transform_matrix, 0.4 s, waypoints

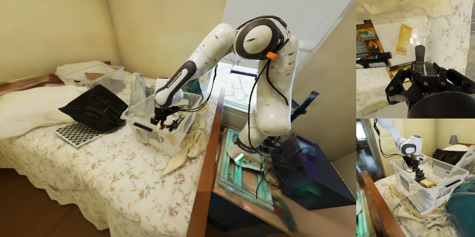R 570 102 137, 3 20 -98, 16 97 20, 67. Camera 223 556 679, 31 -72 -63, -89 -44 7
matrix: -0.987 0.160 0.027 0.570 0.162 0.966 0.203 0.102 0.007 0.204 -0.979 0.137; gripper: 0.067

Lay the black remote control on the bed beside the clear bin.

matrix: -0.990 0.139 0.029 0.583 0.142 0.968 0.208 0.114 0.001 0.210 -0.978 0.060
